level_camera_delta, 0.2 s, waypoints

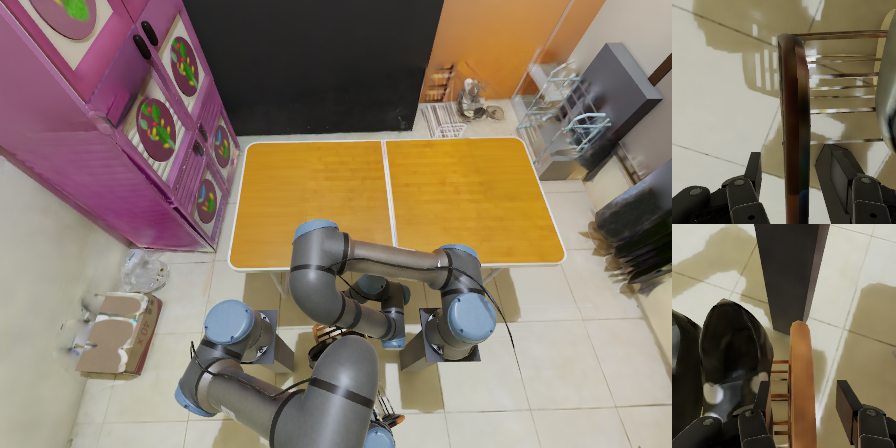R -46 1257 288, -49 85 -20, -39 0 92, 46. L 122 1268 -70, 10 99 5, -39 0 92, 48. Camera 1073, -2 87 49, 100 2 0

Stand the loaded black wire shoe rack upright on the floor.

R500484500500500500519 L500483500500500500517
